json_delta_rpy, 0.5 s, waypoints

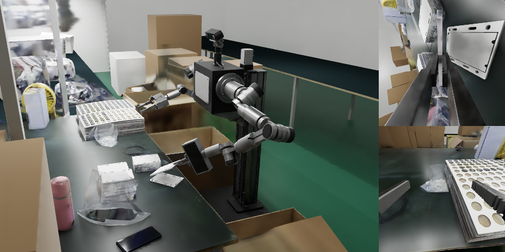R 446 -399 193, 94 0 -33, 1 -100 1, 92. L 406 271 100, 60 -62 -50, -35 36 -86, 5. Base. Camera 831 1762 868, -30 -89 -34, -95 31 0

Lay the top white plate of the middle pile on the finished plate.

{"right": {"position": {"x": 0.1, "y": 0.0, "z": 0.0}}, "left": {"position": {"x": 0.8, "y": 0.5, "z": -7.4}, "rotation": {"roll": -0.2, "pitch": 0.0, "yaw": 0.0}, "grip": 0.00}}
